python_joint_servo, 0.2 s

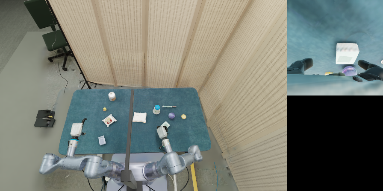R joints 18 -97 4 -90 -76 76 -88, 356 -246 62, 39 -42 -82, 73 68 0, 81, tips -17 85 124, -32 153 129, -32 79 85, -47 75 75, -63 69 70. L joints -5 -62 -4 -92 86 88 -2, 335 417 216, 50 -30 -81, 82 -13 56, 104, tips 6 68 133, 20 161 134, 27 73 101, 42 71 88, 56 65 74. Camera -137 -44 1399, 55 -1 -84, 0 -100 1
right.servo_j([0.314, -1.691, 0.069, -1.571, -1.319, 1.324, -1.530])
right.gripper.move(0.081)
right.move_thumb(-0.017, 0.085, 0.124)
right.move_index(-0.032, 0.153, 0.129)
right.move_middle(-0.032, 0.079, 0.085)
right.move_ring(-0.047, 0.075, 0.075)
right.move_little(-0.063, 0.069, 0.070)
left.servo_j([-0.090, -1.089, -0.063, -1.605, 1.509, 1.540, -0.039])
left.gripper.move(0.104)
left.move_thumb(0.006, 0.068, 0.133)
left.move_index(0.020, 0.161, 0.134)
left.move_middle(0.027, 0.073, 0.101)
left.move_ring(0.042, 0.071, 0.088)
left.move_little(0.056, 0.065, 0.074)

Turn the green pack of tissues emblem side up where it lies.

right.servo_j([0.362, -1.714, 0.102, -1.483, -1.289, 1.280, -1.475])
right.gripper.move(0.080)
